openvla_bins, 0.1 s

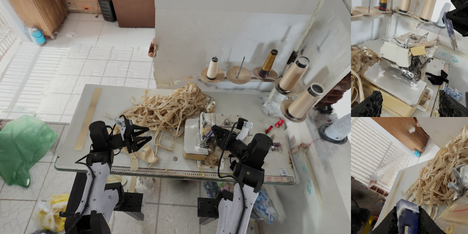R 154 46 785, -58 -58 57, 61 16 78, 18. L -113 68 825, 94 -23 23, 33 64 -69, 51. Camera 1000, 1 -52 -86

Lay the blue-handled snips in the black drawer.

121 129 128 137 127 117 32 137 126 125 137 133 136 137
